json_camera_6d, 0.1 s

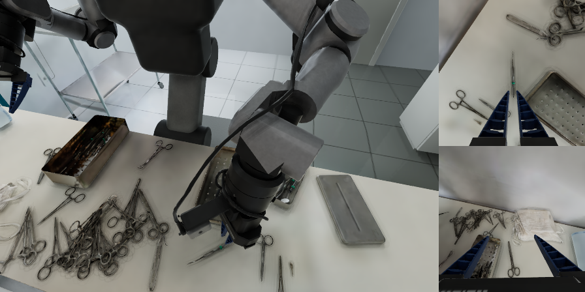R -549 -91 523, 1 99 -15, -100 0 -4, 101. L 17 200 484, -23 77 59, -45 -63 63, 15. Camera 536, 0 -71 -71
{"right": {"position": [-0.549, -0.091, 0.523], "rotation": [0.040, -0.154, -0.987, -0.999, 0.000, -0.040], "gripper": 0.101}, "left": {"position": [0.017, 0.200, 0.484], "rotation": [-0.861, 0.124, -0.494, -0.454, -0.626, 0.635], "gripper": 0.015}}

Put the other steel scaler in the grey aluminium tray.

{"right": {"position": [-0.549, -0.091, 0.523], "rotation": [0.040, -0.154, -0.987, -0.999, 0.000, -0.040], "gripper": 0.101}, "left": {"position": [0.014, 0.204, 0.487], "rotation": [-0.860, 0.122, -0.496, -0.454, -0.628, 0.633], "gripper": 0.016}}
